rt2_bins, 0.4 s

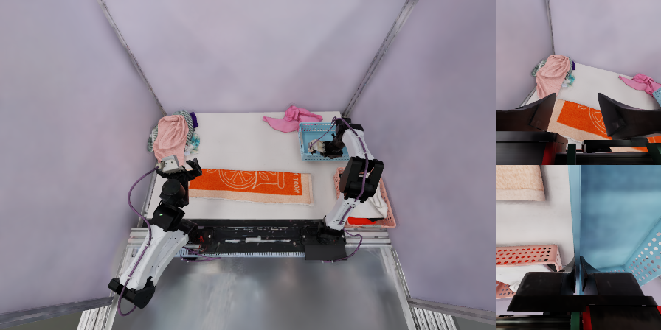R 378 -383 106, 11 15 -98, 99 -1 11, 4. L 250 296 287, 98 19 -4, 19 -97 15, 89. Camera -143 14 986, 48 3 -88, 0 -100 -3

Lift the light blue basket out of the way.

0 128 205 129 127 129 125 255 128 128 128 128 128 128 0
